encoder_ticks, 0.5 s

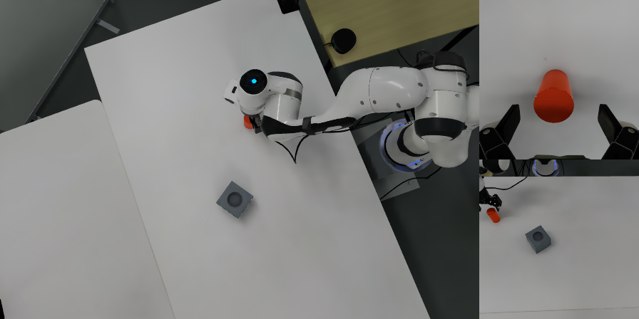R joints -11 10 -16 -114 4 126 -30, 531 -259 84, 0 0 -100, 2 -100 0, 86. Camera 687 84 1504, -5 -15 -99, -94 33 0
1927,2163,1865,751,2088,3476,1710,86

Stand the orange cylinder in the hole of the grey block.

1926,2196,1866,736,2100,3521,1702,86
